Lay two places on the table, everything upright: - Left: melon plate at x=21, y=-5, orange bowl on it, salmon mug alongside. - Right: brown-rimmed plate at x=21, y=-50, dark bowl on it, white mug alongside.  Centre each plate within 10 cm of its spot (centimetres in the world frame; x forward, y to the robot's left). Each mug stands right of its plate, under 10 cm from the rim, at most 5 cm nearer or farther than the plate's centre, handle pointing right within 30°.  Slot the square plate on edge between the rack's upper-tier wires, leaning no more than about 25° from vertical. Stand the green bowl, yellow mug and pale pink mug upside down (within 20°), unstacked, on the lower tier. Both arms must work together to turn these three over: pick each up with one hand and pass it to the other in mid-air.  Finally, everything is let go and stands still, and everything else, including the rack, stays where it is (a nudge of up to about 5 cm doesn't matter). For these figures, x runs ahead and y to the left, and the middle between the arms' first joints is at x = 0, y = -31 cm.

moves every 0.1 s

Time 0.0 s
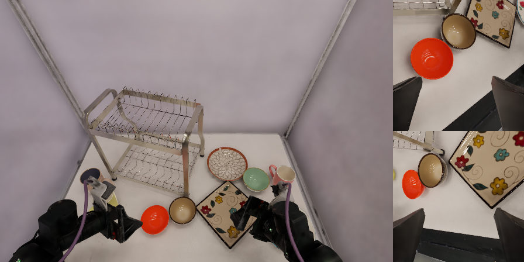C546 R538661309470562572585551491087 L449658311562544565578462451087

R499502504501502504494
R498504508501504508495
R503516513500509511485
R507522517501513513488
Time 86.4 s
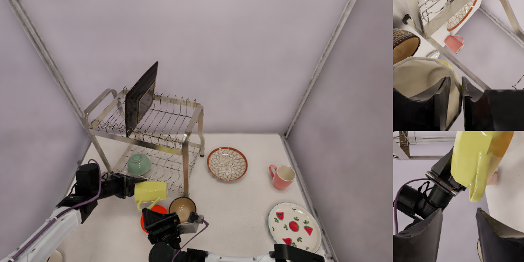C546 R460664315464516592512598488041 L449672347562554557500427568013

L504467509509498491490
L502465511512499493490
L502465511513500495490
L501467510513500496490
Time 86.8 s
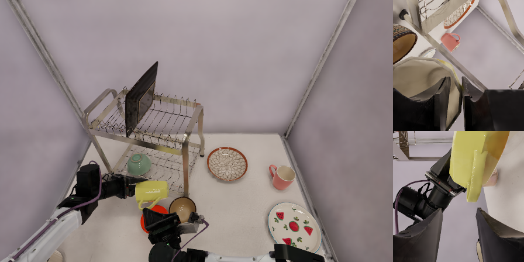C546 R460664315464516592513598488041 L450672347563553557497428570013

L501468510513500496490
L501469510513500496490
L501473510512500497490
L501480509509500498490
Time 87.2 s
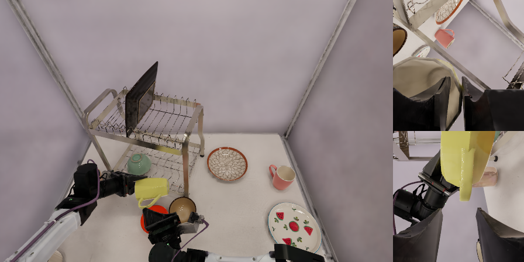C546 R460664315464516592513598488041 L451667348565547560495424565013

L500486507506500500490
L500491505504500500490
L499494504
L499497503
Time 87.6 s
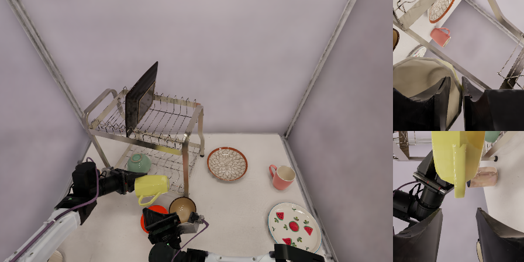C546 R460664315464516592513598488041 L451664349566543562494421561013

hold
hold
L499502501
L499503501
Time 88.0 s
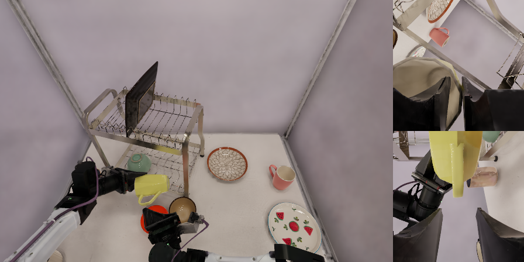C546 R460664315464516592513598488041 L451663350566543562494421561013

L499503501
L499503500
L499503500
L499503500
L499503500
L499503500
R497499502501500501500 L499503500
R495500505502501502500 L499503500
R493500507503502503500 L499503500
R491503509503503503500 L499503500
R491503510503503503500 L499503500
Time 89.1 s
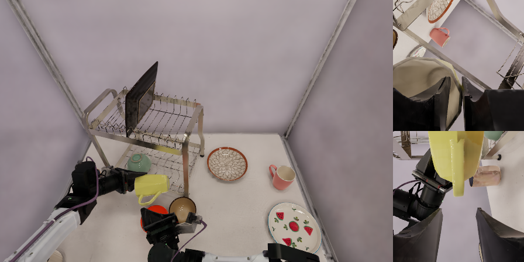C546 R458665316464514592510599489041 L451663350566543562495421561013

R491500511503504504500 L499502500
R490497516503504504500
R488496522503504504500
R488498525502504503500
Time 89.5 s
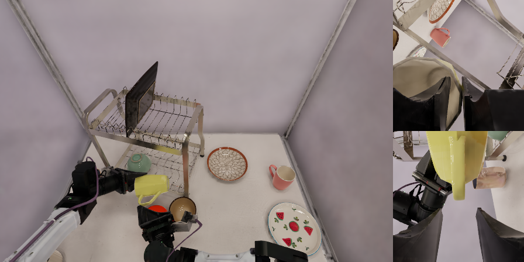C546 R455665319465510593506599491041 L451664350565544562495421561013

R489499524502503501500
R489500519
R490500515
R491502513500499500495
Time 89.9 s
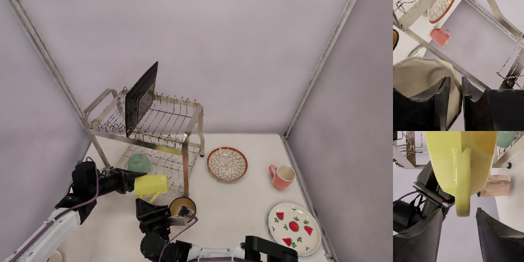C546 R452664324469509595505600492040 L451664350565544562495421561013

R491503512500499500495
R491503511
R490503511
R491503510
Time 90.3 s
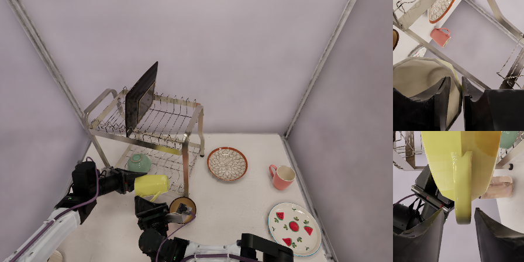C546 R451665327469509595504600492036 L451664350565544562495421561013

R493503508500498499493
R495503506500498499493
R496503505500498499495
R496503504
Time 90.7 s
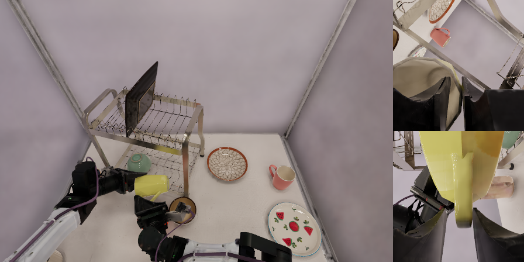C546 R450665328468509594505600492030 L451664350565544562495421561013

R497503504
R497503503
R498501502500500499490
R498500501500500500490
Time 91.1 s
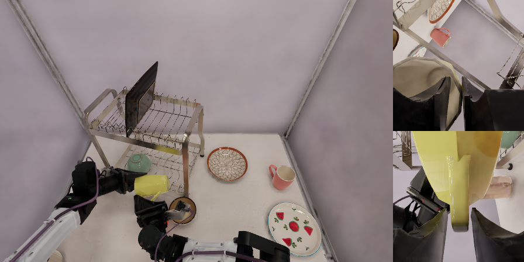C546 R449666329467509594505600492024 L451664350565544562495421561013

R499499500500500500492
hold
hold
hold
R501500500500500500480
